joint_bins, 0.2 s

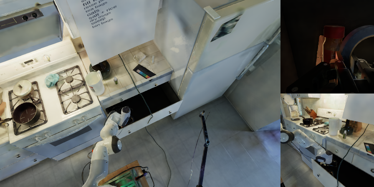R joints -22 98 -20 -48 42 140 134, 573 -366 -417, 6 9 -99, -10 -99 -9, 18. Camera -61 -250 1436, 42 -20 -89, -43 -90 0

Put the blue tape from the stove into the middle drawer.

126 128 131 129 122 128 131 137
